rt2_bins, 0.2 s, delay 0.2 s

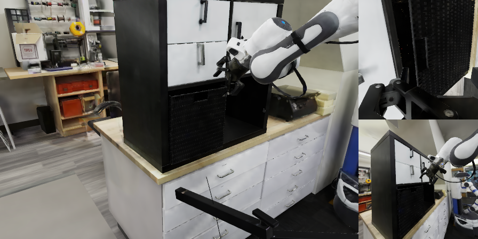R 675 19 401, 71 0 -70, -70 12 -71, 88. Camera -36 778 643, 74 -58 -35, -61 -79 0

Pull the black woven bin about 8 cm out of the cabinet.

0 128 128 128 128 127 129 0
